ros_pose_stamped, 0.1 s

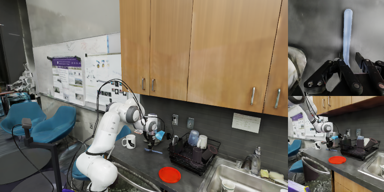R 615 -144 18, -1 1 -100, -100 6 1, 36. Camera -590 -442 794, 93 29 -22, 29 -96 0
pose: {position: {x: 0.6154, y: -0.1439, z: 0.0182}, orientation: {x: 0.687, y: -0.727, z: -0.008, w: 0.002}}
gripper: {position: 0.0362}

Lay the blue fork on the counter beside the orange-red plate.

pose: {position: {x: 0.6225, y: -0.1460, z: 0.0080}, orientation: {x: 0.686, y: -0.728, z: -0.001, w: 0.002}}
gripper: {position: 0.0296}
